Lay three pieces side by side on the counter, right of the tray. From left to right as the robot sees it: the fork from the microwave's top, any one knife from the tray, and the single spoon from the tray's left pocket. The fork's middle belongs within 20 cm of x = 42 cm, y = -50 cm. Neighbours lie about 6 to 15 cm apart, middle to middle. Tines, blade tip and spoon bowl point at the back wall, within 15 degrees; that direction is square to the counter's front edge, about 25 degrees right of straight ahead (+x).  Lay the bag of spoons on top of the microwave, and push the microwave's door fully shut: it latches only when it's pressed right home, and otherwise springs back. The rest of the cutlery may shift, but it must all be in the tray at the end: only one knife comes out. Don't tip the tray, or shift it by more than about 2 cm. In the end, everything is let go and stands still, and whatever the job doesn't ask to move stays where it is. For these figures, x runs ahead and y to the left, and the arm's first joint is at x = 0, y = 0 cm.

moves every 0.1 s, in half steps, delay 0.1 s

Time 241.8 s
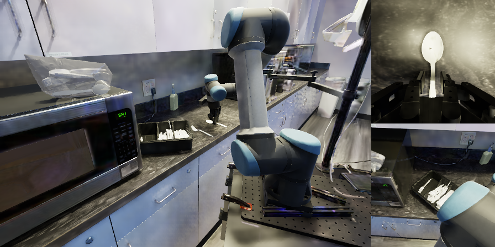C524 R547616520516597515560478577027

R500474500
R498472501
R498474501
R496474498504504502500
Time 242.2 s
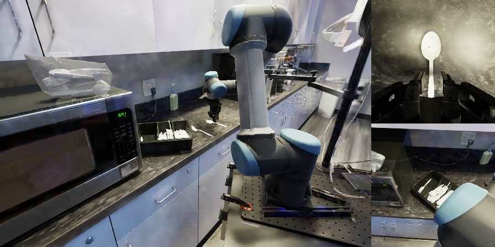C524 R547612520516598515560478577027

R492470496505508504500
R493472497502506503500
R492474496503508505500
R488472493504510507500
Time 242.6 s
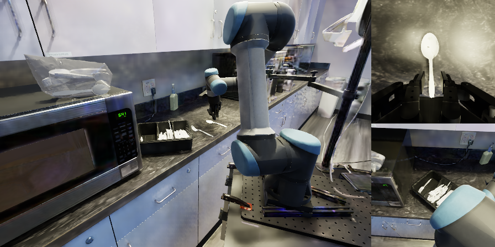C524 R546608519515598516563478574027

R490476492506510506500
R488476493505510504500
R487474492506512506500
R488476493503510505500
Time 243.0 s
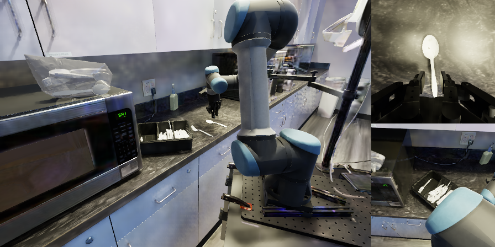C524 R544604518513598517569478569027

R490476492504510507500
R487474492506512506500
R490478492506510506500
R488478493505510504500
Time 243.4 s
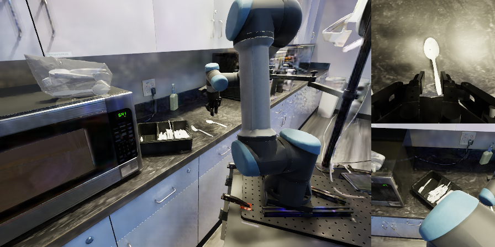C524 R542600517511597520575479562027

R487474492504510507500
R489476491504510507500
R489478491504510507500
R489476491506512506500
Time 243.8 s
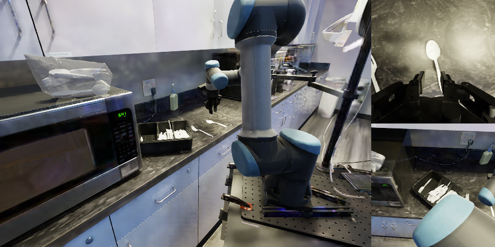C524 R541597516509597521579480558027

R490478492505510504500
R494488494
R498496497
R499496498
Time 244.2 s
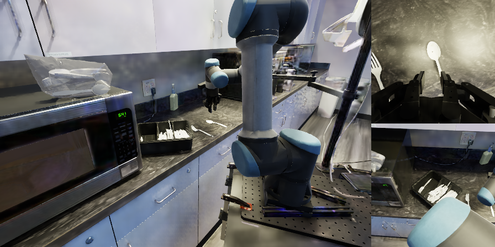C524 R540594515508597523582481554027

R499496498
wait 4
R489500495501502502500
R464500486502506503500
R425500471502510506500
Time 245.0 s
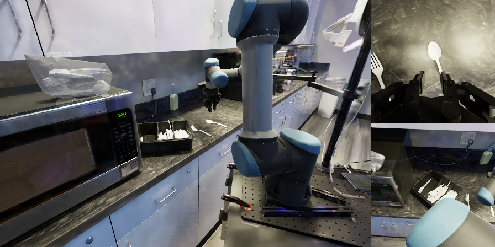C524 R537594514507597523583481552027

R388500452504514509500
R365500434503518512500
R350500415504522514500
R343498403504524517500
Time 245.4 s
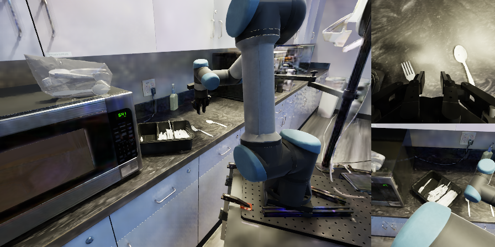C524 R518594505504597525588485544027

R347498393504524517500
R358500388502522518500
R375500389501520516500
R397500400502518513500
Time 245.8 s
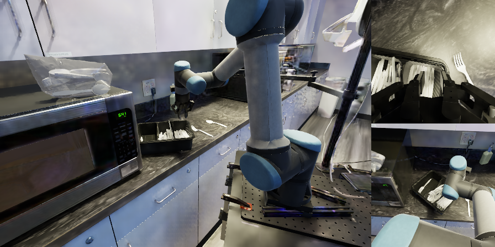C524 R491594486497596526595494531027

R422498420499514510500
R454500449499510506500
R480500477
R495500496
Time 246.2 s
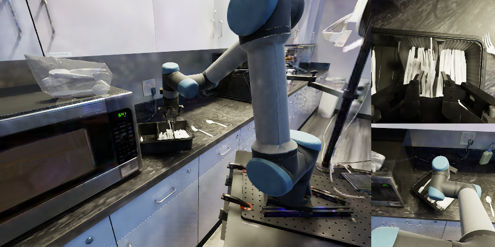C524 R478594472494596526598500522027

hold
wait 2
R499510506500498500494
R500520507500496500494
R498528508500496500494
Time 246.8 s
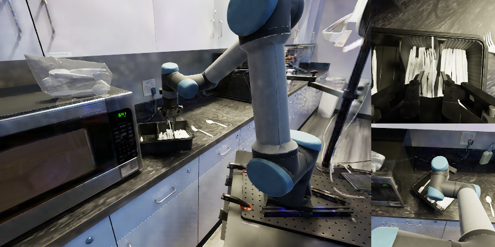C524 R477594472494596527597500523024

R500530507
R500532507
R500534507
R500534507
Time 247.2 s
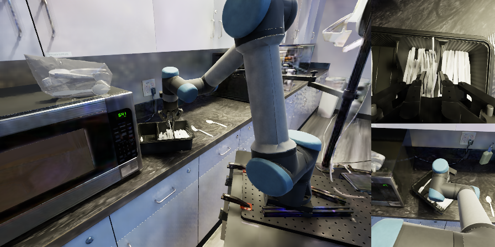C524 R477599474493596527597500524021

R500534507
R500528507
R501524504
R502516503
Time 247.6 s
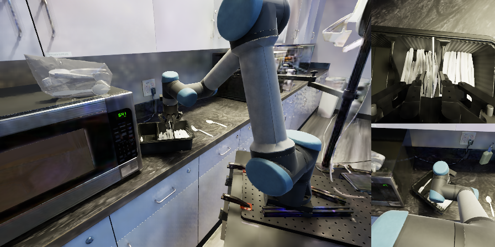C524 R477603475493596527597500524021

R501510502
R501506502500498500479
R500504500500498500479
R502504499500498500481
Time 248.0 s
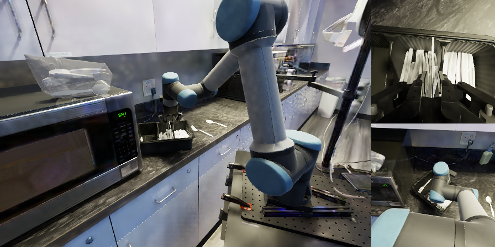C524 R477604475493596527597500525011

R502504499
hold
hold
hold
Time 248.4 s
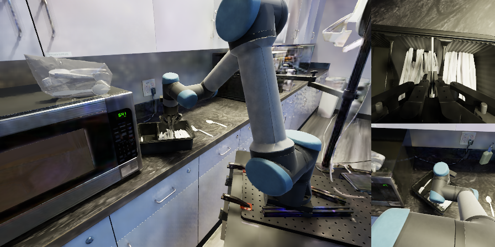C524 R477605475493596527597500525003

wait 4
R500492500
R500484500
R500478500
R498474501
R498468501
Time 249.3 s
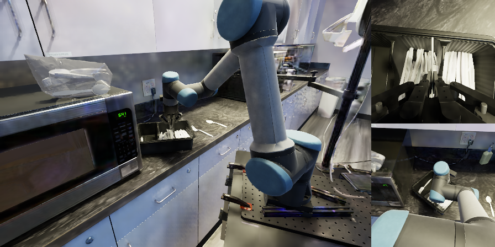C524 R477603475493596526597500525003

R499464503
R499460503
R497460502
R497460502
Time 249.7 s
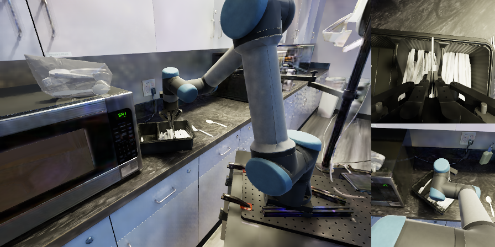C524 R477597475494596526597500525003

R498460501
R498472501
R498482501
R498492501
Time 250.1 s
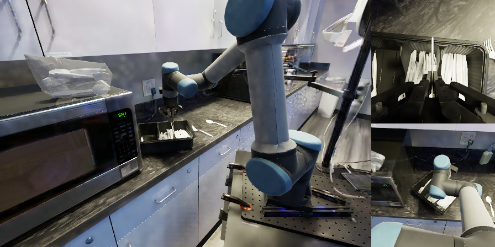C524 R477594475493596526597500525003

R498492501
R498492501
R498494501
R498496501
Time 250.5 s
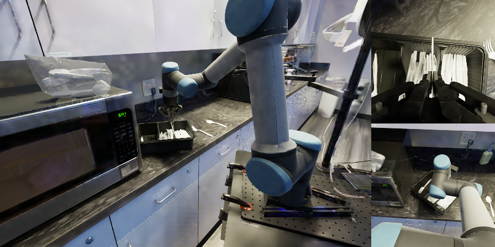C524 R477593475493596527597500525003

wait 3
R500500500500502500497
R503500501500506500497
R507500503500514500497
R511498505500520500497
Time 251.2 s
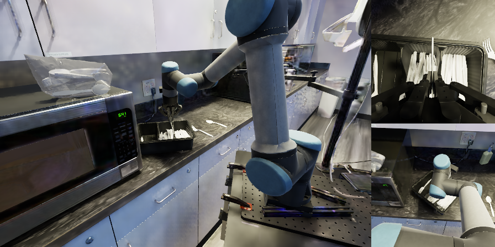C524 R477593475494596527597500523003

R514498507499526503497
R518500509499532503497
R521500510501538502497
R525500512503542501497
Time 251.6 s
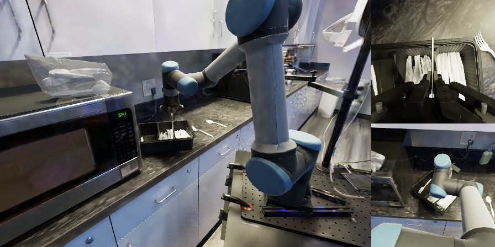C524 R480592477497596528600501505003

R526500514504546502497
R529500514502550503497
R531498513505554504497
R533496514505556504497
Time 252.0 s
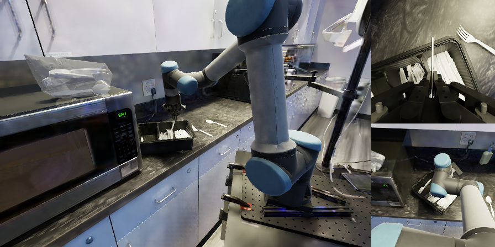C524 R484592479504595529597503476003

R534496515508558504497
R536496517508560504497
R536494517511560505497
R536492517512560504497
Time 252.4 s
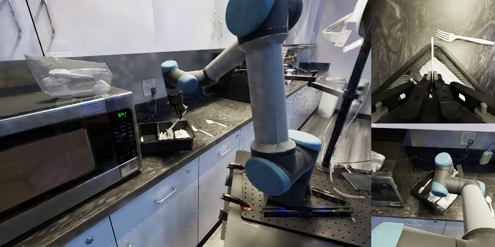C524 R490591481513594531581508442003

R536492514513560506497
R534492515515560504497
R536492514516558506497
R534492515516556506497
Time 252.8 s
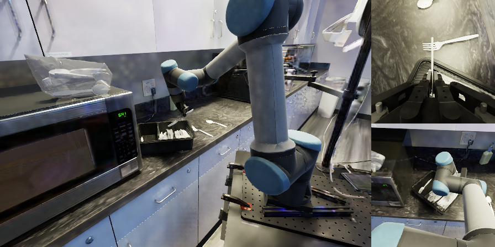C524 R496589484522592533554517417003

R533492514516554506497
R532492512516552506497
R532492512518550505497
R529494512518546505497
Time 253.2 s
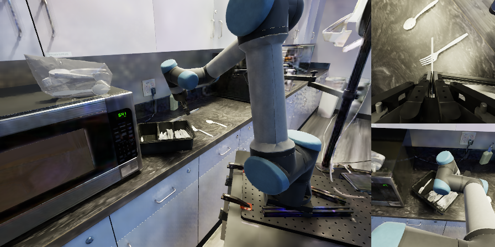C524 R502587486529589534522528407003

R527494511517542503497
R523494509515536504497
R520494508512532504497
R519496507511526502497
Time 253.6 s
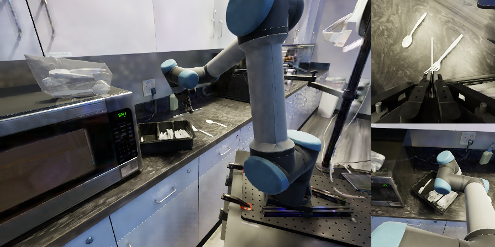C524 R506585488535587535497538408003

R516498506508522502497
R513500506508516502497
R508502504504510502497
R506502501
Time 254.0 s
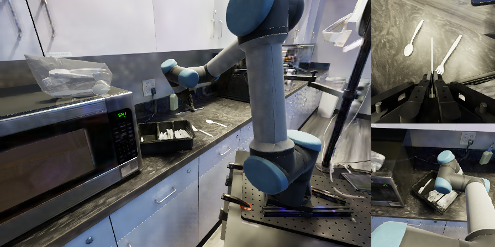C524 R508584489538585535485543411003

R503504501
R503504501
R503504501
R503504501
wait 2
R508510504502506499497
R526528517508520502497
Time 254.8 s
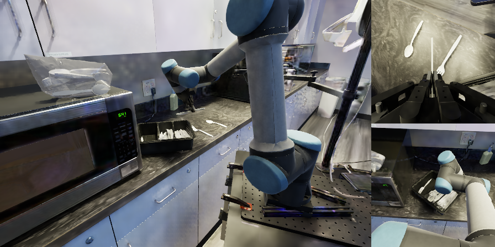C524 R509584489539585535483544412003

R550554532519538504497
R574574542529554507497
R589586544534562508497
R598586538536564510497
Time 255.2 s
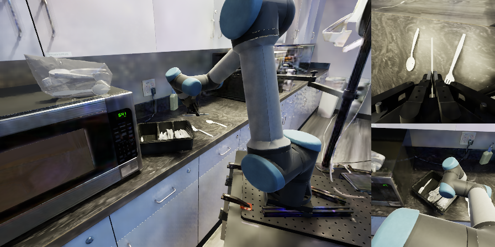C524 R519594495545582535461553425003

R594578529534560508497
R579562517529550504497
R552540509518532502497
R524518503508514502497
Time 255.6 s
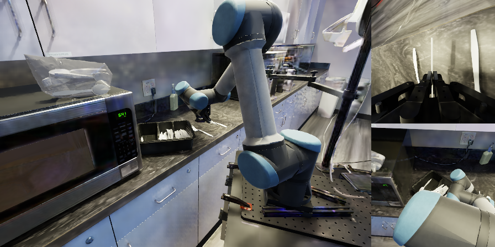C524 R534607500554577534437563456003

R506506501
hold
hold
hold
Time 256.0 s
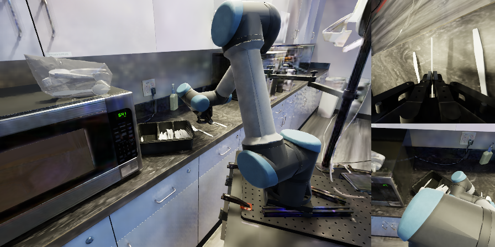C524 R536608500554577534435564460003

hold
R500510500
R500520500
R500526500
R502526499
R502526499
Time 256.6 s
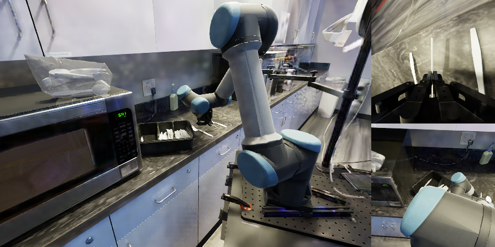C524 R536612500554577534435564460003

R500524500
R500520500
R500516500
R500510500
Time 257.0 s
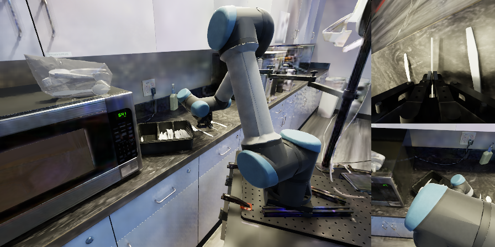C524 R536616500554577534435564460003

R500504500
R500500500500500500514
R500500500500500500507
R500500500500500500507
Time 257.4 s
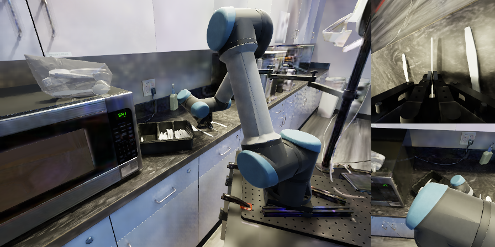C524 R536616500554577534435564460008

hold
hold
hold
hold
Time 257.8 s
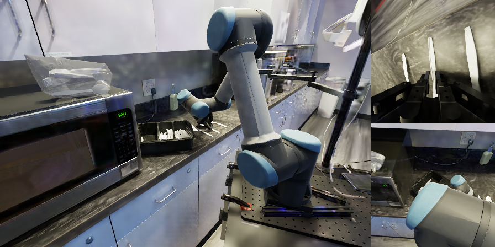C524 R536616500554577534435564460010

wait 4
R492490496
R487482492
R486480493
R487476494
R488470496
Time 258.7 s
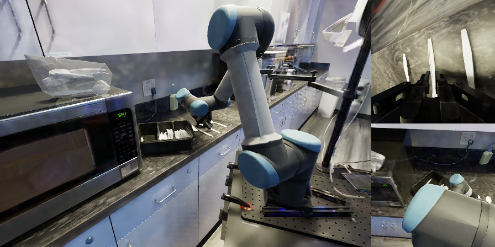C524 R535615498554577533435564459010

R489472498
R493472500
R494468499
R496468501
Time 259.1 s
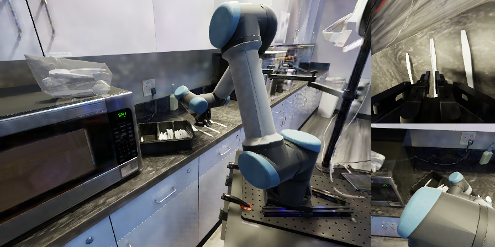C524 R533611498554577533435564459010

R496468501
R497466502
R497468502
R497468502
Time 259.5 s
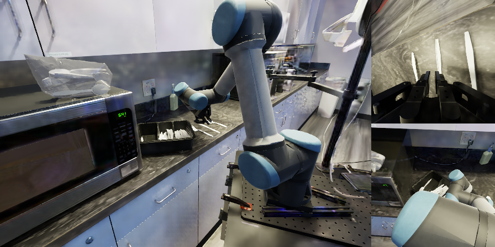C524 R533606497554577533435564459010

R497466502
R497468502
R497468502502500499524
R497466502502500499524
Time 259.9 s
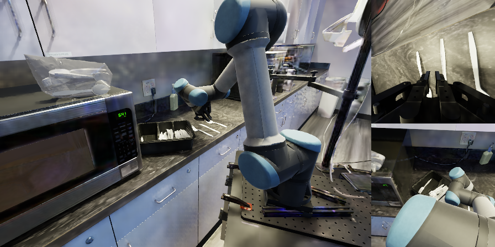C524 R533602497555577533435564459011

R497466502502500499522
R498468504501500502536
R498466501501500502526
R498468501501500502524
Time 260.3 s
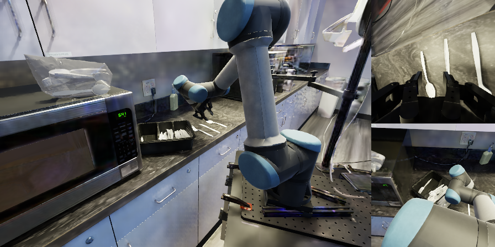C524 R533596497555577533435564459047

R498468501502500499538
R498466504502498499526
R497468502503498501524
R497480502501500502512
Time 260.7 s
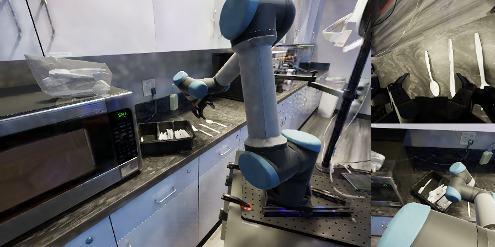C524 R533592497555577533435564459079

R498490501
R498492501
R498494501
R498494501
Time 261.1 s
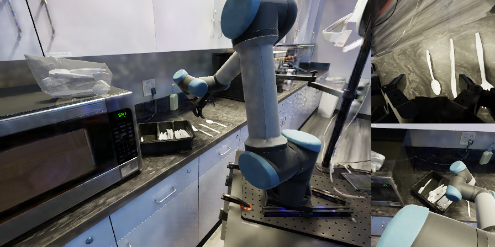C524 R533591498555577533435564459085

R498494501
hold
hold
hold
hold
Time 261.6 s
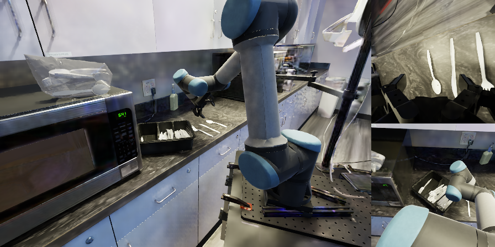C524 R533591498555577533435564460085

hold
hold
hold
hold
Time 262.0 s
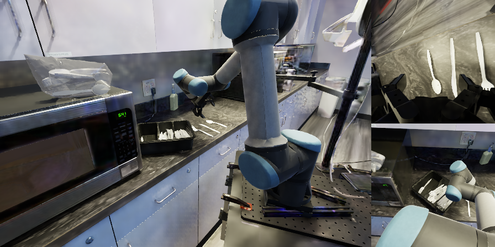C524 R533590498555577534435564460085

hold
hold
hold
hold
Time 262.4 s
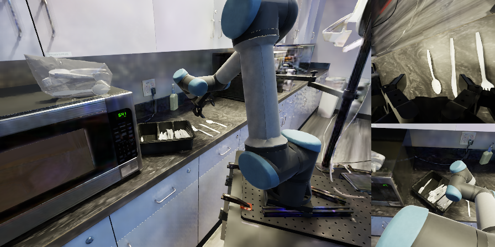C524 R533590498555577534435564460085

hold
hold
hold
hold
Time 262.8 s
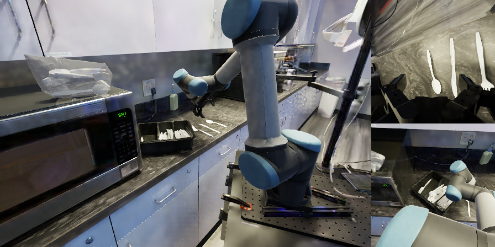C524 R533590498555577534435564460085

done
